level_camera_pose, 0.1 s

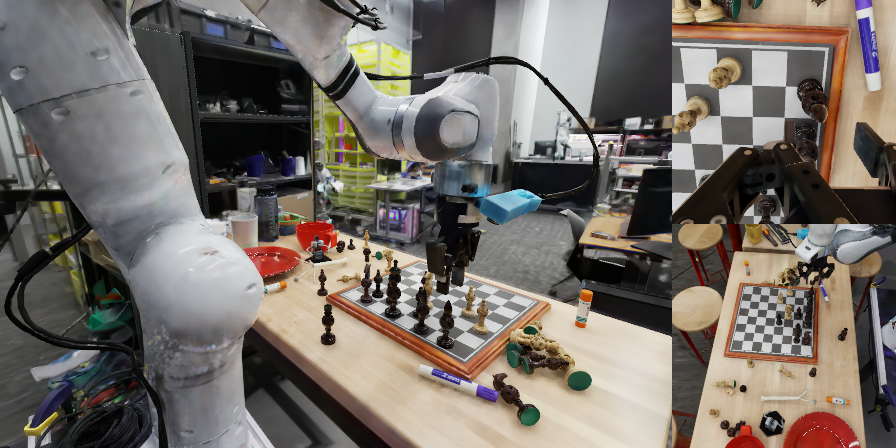R 203 258 545, 0 100 0, -75 0 -66, 43. Camera 399, 0 26 97, 100 0 0
R551564386500600500425500434043

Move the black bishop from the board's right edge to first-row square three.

R551570386500600500425500434043
